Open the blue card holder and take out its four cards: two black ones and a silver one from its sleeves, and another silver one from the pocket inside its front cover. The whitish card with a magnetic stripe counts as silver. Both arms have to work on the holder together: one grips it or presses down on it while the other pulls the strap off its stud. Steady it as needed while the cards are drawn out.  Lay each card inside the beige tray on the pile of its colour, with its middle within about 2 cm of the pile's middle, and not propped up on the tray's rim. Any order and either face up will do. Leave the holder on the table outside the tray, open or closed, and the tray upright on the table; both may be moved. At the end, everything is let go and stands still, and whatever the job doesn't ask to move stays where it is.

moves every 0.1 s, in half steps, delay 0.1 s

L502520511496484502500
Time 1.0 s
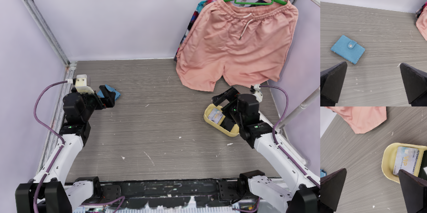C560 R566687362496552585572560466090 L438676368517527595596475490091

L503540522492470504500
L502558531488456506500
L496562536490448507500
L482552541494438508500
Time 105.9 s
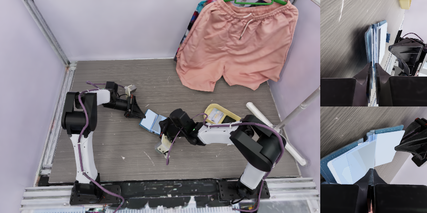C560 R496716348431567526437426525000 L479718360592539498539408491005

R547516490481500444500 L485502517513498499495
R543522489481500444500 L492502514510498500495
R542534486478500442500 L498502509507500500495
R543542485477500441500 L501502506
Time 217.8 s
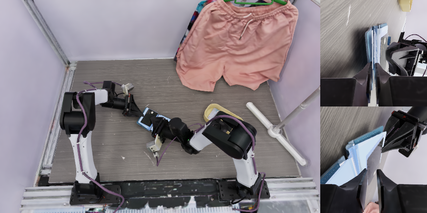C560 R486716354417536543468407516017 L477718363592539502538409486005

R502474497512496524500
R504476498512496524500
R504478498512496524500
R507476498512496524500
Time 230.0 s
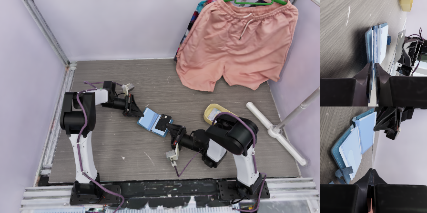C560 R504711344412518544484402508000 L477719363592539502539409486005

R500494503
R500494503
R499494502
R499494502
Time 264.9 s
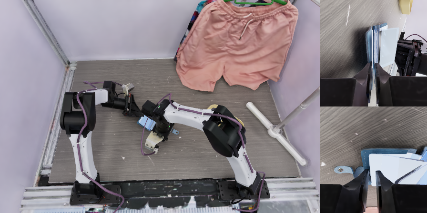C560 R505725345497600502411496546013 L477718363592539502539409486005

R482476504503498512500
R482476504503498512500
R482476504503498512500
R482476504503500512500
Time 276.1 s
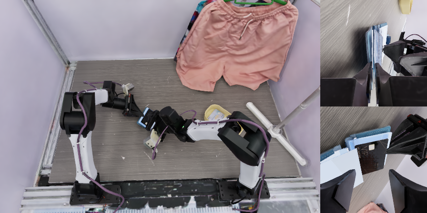C560 R487715354430563534443423528058 L477718363592539502539409486005

R514514488494500491500
R514514488494500491500
R514514488494500491500
R514514488494500491500
R514514488494500491500
R514512488494500491500
R514514488494500491500
R514512488494500491500
R514512488494500491500
R514512488494500491500
R510496490492500487492
R506480492491500486492
R506480492488500476475
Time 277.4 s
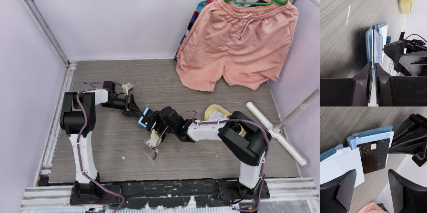C560 R488716354432565533441424529053 L477718363592539502539409486005

R503476492487500473481
R499472494487500473486
R489462502491498476500
R481456509494498478500
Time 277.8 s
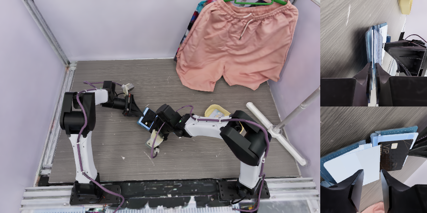C560 R493720352447581525429441539031 L477718363592539502539409487005

R476454509494496481500
R472456507496496482494
R468456506497494483494
R464456506499494482495
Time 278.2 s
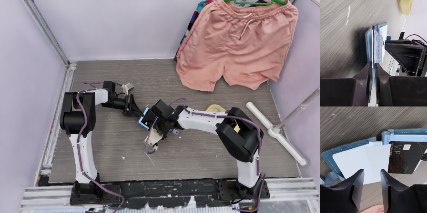C560 R496722351463591517421459545028 L477718363592539502539409487005

R461456506499492482500
R462458504497492483500
R465460504496494482500
R466462502496494482500
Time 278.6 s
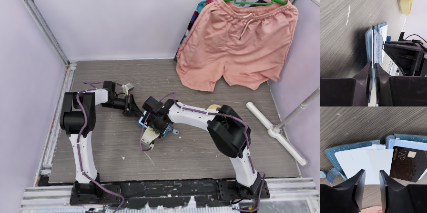C560 R496722351478597509415476547025 L477718363592539502539409487005

R466466502496494482500
R466472502496494485500
R466478502497494488500
R466482502497494490500
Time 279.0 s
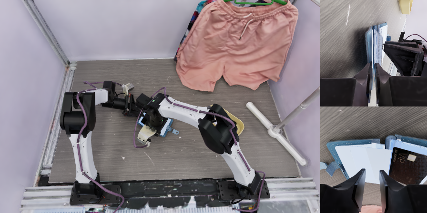C560 R496722351493600502412493547025 L477718363592539502539409486005

R464486501497494490500
R464486501
R464488501503496502500
R464488501506496509500
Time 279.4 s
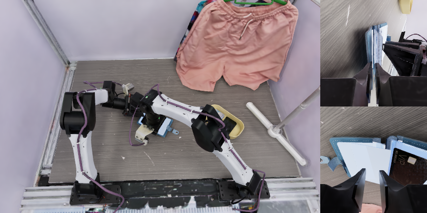C560 R496722351503600498412503547025 L477718363592539502539409485005

R464488501506496512500
R463488503506496512500
R463488503506496512500
R463488503506496512500
R463488503506496512500
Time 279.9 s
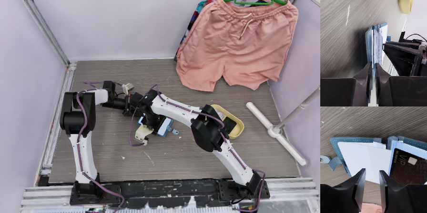C560 R496722351504600498412504547025 L477718363592539502539409485005

R466490502506496512500
R472490504505496511500
R482492507501498508500
R496490509
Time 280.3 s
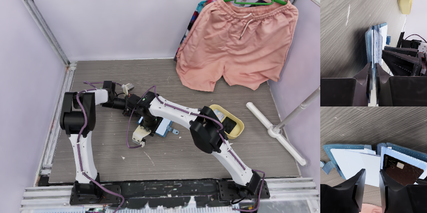C560 R491722350500600500411500545025 L477718363592539502539409486005

R503488510
R508490509
R509492504
R508494503
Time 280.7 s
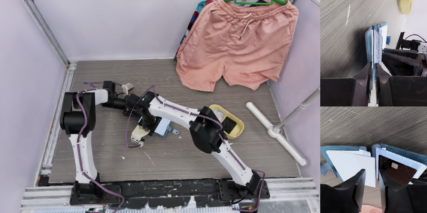C560 R490721351498600500411498545025 L477718363592539502539409487005

R508494503
R507494500
R506494499
R504494498
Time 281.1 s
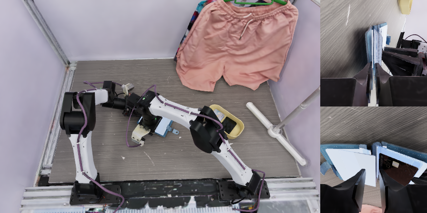C560 R491721351498600500411498545025 L477718363592539502539409487005

R504494498
R503494500
R500494500
R500494500
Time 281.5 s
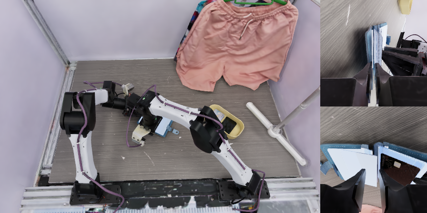C560 R491721351499600499411499545025 L477718363592539502539409486005

R500494500
R499494502
R499494502
R499494502
R499494502
R499494502
R499498502
R499500502
R499504502
R499506502
R500508500502500501495
R503510500502500501495
R507512498502500501493
R510510497
R511510495
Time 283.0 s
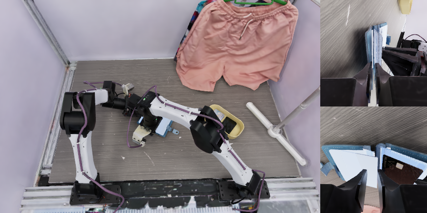C560 R492722350499600499411499545018 L477718363592539502539409486005

R514512495
R510512497
R507510500
R503506502
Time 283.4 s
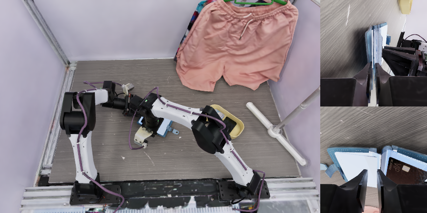C560 R493723349499600499411499545017 L477718363592539502539409486005

R502506504
R502506504
R502506504
R502506501
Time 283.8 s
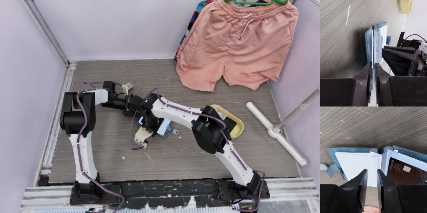C560 R494723349499600499411499545017 L477718363592539502539409486005

hold
hold
hold
hold
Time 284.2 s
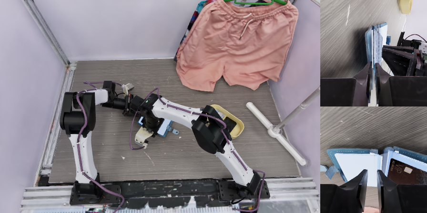C560 R494724349498600500411499545017 L477718363592539502539409486005

hold
hold
R503480500504500505508
R504462498506500509508
R498458503510500520526
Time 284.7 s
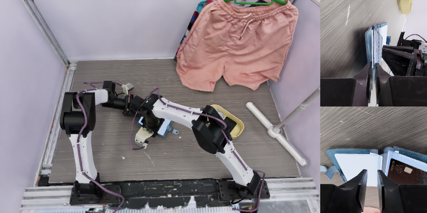C560 R494723349498600500411498545021 L477718363592539502539409486005

R483460513516500529520
R477476518518500536515
R467488521519500539500
R461492523518500543500
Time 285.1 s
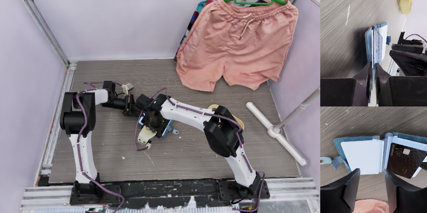C560 R496717349487599507412485545044 L477718363592539502539409486005

R452488525519498546500
R448482527519498549500
R445476527521498550500
R448478524520498547514
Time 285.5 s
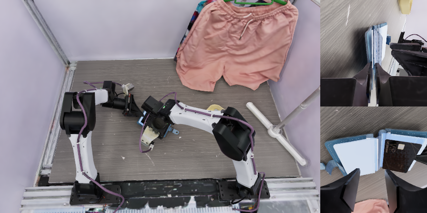C560 R494717351472595515416468543044 L477718363592539502539409486005

R450482521520496547514
R453484520519496546510
R456484520520496547500
R453480523520498547500
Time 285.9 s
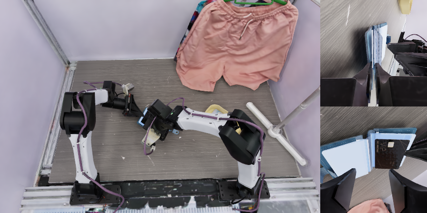C560 R492716352457587523422451540058 L477718363592539502539409486005

R452476522522498548500
R450482521520496544500
R456488520518496540500
R460494518514498535500
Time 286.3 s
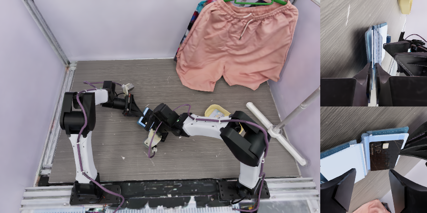C560 R490717353445578529430437535058 L477718363592539502539409486005

R464492516510498530500
R468498514506498522500
R470504510503498517500
R474516508499498512500
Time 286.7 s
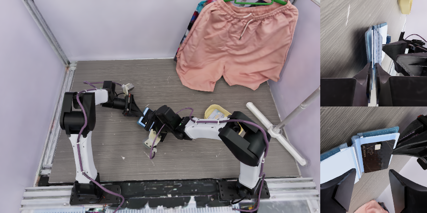C560 R488716354437570533436429530058 L477718363592539502539409486005

R479528505497498508500
R483534503495498506500
R486534502494498505500
R487528501494498505500
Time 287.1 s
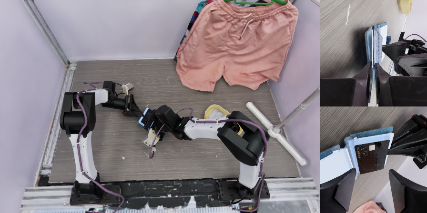C560 R486716355435568534438427529058 L477718363592539502539409486005

R487526501495500504500
R488526499495500504500
R487526498495500504500
R488524499495500504500
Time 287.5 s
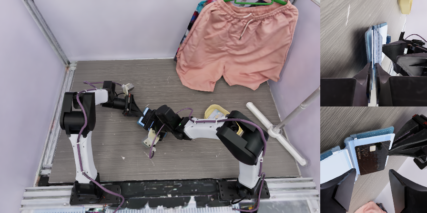C560 R486717355435568534438427529058 L477718363592539502539409486005

R491512498
R493500500
R496500499
hold
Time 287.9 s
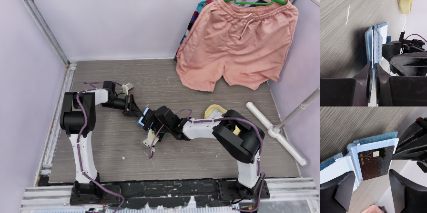C560 R485719355434568533440426531058 L477718363592539502539409486005

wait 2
R496502502
R490502503
R486502505
R484504508
R490504507500500500489
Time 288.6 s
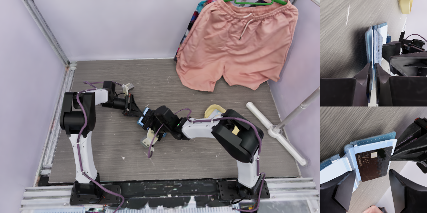C560 R484719356434567533440426531058 L477718363592539502539409485005

R495502504500500497489
R496502502501500498491
R490496503
R492494504
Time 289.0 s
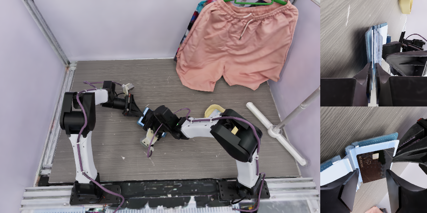C560 R484720356435568532440427532048 L477718363592539502539409485005

R492494504
R492494504
R492494504
R493490502504498505500
R496484502506498509500
R497484500506498509500
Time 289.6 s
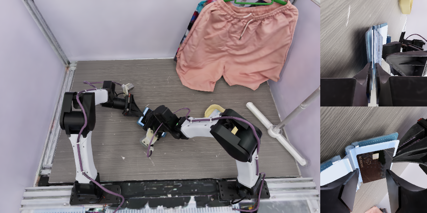C560 R484720356435569532439427532047 L477718363592539502539409485005

R497484500507498508500
R497484500507498508500
R497484500507498508500
R497484500507498508500
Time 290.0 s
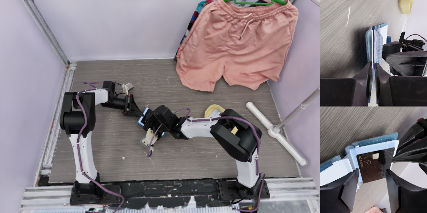C560 R484720356435568532440427532047 L477718363592539502539409485005

R497484500507498508500
R497484500505498506500
R497486500505498506500
R497486500505498506500
R497486500505498506500
R497486500505498506500
R497484500505498506500
R497486500505498506500
R500482500506498509495
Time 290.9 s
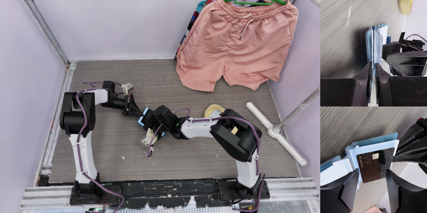C560 R484720356434568533440427532047 L477718363592539502539409486005

R502480497507498510495
R504476498511498515494
R504470498512498521500
R502470497511498518500
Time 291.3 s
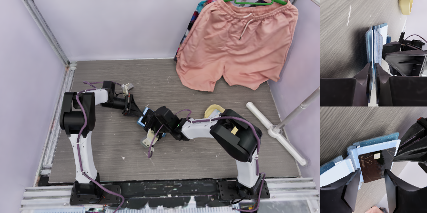C560 R485720356433566534441425531042 L477718363592539502539409486005

R501470498507498515500
R501470498505498511500
R501472498503498510500
R501472498503498510500
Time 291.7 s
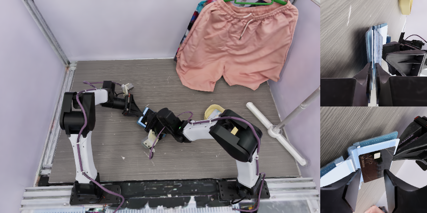C560 R484720356430563535444422529041 L477718363592539502539409487005

R504476498502500507500
R504478498
R504478498
R504480501
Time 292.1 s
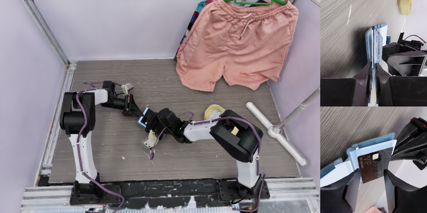C560 R484719355429561535446421528041 L477718363592539502539409488005

R500486503
R498490503
R498494503
R498494503
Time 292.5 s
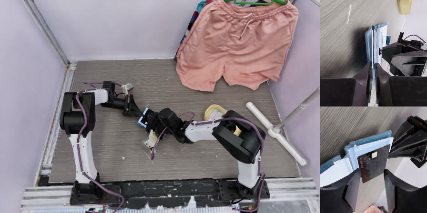C560 R485717355428560535447420528041 L477718363592539502539409488005

R498494503
R498494503
R498496503
R498496503
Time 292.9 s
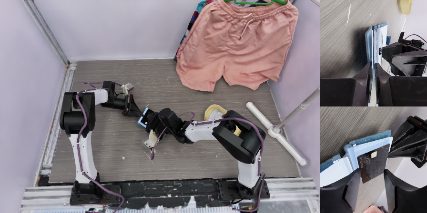C560 R485717355428560535447420528041 L477718363592539502539409487005

R498496503
R499496504
R499496504
R499496504
R500492503505500506494
R503490500509500514494
R506488499512500521495
R506484499515500526500
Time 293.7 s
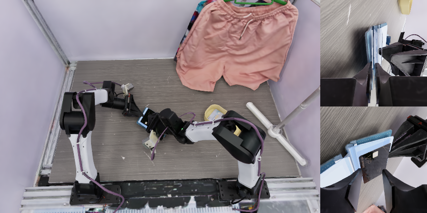C560 R485717355427559536448419527036 L477718363592539502539409487005

R506484499516500529489
R507486498516500532489
R505488496515498533492
R502490497515498533500
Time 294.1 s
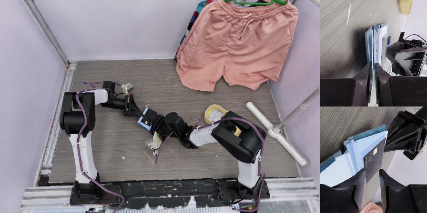C560 R487715354421547540458412521026 L477718363592539502539409487005

R502500497515498533491
R502502494516498536491
R502498494517498537493
R502492494517498537500
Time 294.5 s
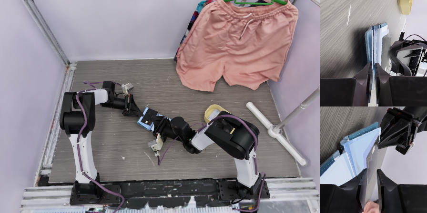C560 R487714354416533543471405515018 L477718363592539502539409486005

R502492494513498529500
R502492494507498520500
R502494494505498514500
R503494492503498510500
